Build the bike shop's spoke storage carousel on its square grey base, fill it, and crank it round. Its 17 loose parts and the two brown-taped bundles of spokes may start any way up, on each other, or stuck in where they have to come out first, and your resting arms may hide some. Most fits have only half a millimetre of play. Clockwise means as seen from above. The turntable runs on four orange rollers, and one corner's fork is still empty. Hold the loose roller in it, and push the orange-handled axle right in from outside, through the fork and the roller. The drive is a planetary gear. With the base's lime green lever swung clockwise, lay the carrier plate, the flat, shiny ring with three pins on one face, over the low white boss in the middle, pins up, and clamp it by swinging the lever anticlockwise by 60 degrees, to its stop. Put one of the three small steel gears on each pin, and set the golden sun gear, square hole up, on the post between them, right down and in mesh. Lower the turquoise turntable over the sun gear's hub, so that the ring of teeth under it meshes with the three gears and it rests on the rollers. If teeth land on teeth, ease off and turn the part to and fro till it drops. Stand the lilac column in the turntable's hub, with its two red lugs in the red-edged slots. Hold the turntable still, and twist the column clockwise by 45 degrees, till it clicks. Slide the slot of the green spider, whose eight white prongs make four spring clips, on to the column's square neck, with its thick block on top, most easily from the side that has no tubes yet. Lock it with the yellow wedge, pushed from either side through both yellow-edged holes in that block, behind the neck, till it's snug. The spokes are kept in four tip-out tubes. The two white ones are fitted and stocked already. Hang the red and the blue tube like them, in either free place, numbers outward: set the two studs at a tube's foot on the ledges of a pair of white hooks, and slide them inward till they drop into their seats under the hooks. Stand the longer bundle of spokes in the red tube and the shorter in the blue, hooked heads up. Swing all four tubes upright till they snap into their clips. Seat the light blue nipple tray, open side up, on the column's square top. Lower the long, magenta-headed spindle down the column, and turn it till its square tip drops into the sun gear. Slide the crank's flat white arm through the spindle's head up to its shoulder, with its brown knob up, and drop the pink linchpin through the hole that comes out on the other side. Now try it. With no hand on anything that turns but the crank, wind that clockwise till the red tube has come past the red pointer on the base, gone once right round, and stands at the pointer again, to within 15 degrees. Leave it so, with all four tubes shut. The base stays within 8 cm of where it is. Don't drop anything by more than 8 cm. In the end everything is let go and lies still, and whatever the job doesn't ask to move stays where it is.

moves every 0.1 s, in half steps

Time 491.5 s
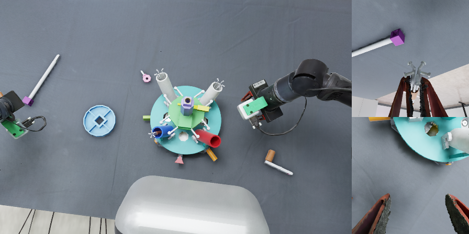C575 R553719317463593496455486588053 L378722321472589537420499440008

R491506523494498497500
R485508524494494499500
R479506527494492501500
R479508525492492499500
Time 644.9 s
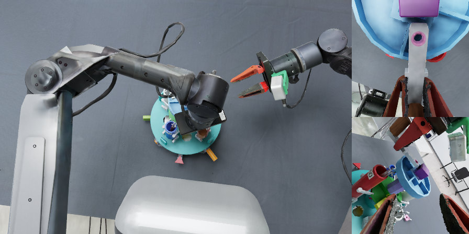C575 R538686321410525465458426553041 L515695298499600503595500531014

L498500504
L497500504
L497500508
L495500511
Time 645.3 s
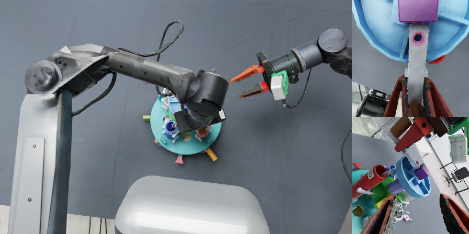C575 R538686321410525465458426553041 L515695299499600503595500530014

L495500511500496500490
L493498509
L495498509
L497498506502498500490
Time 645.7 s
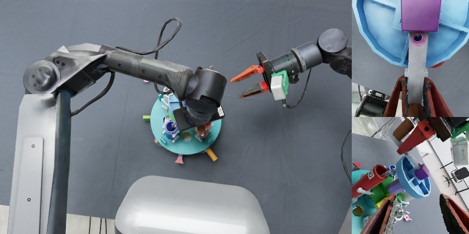C575 R538686321410525465458426553041 L514695300499600503595500532014

L497498506
L495496507
L495498509
L495498511
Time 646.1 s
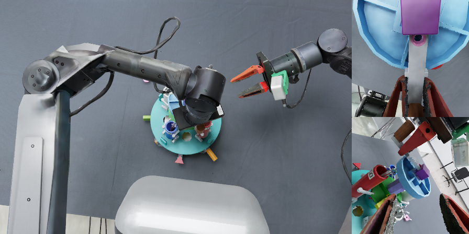C575 R538686321410525465458426553041 L514695301499600503595500532014

L495500513
L495500513
L495500513
L494498513
